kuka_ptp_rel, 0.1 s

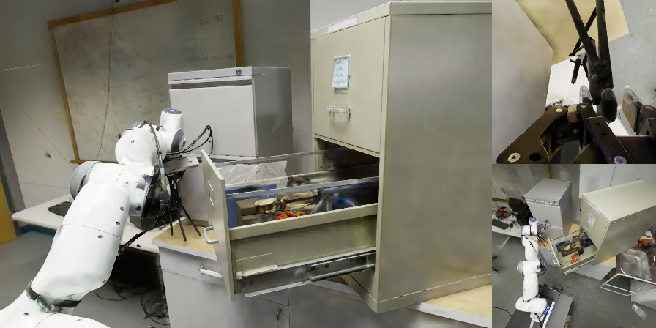R joints 14 42 24 -57 -3 116 -35, 704 436 233, 17 38 -91, -91 41 0, 33. Camera -177 -528 627, 81 53 -25, 53 -84 -6

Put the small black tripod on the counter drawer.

PTP_REL {A1 -0.10, A2 -0.07, A3 0.06, A4 -0.43, A5 0.01, A6 0.29, A7 -0.03}
GRIP(0.0)
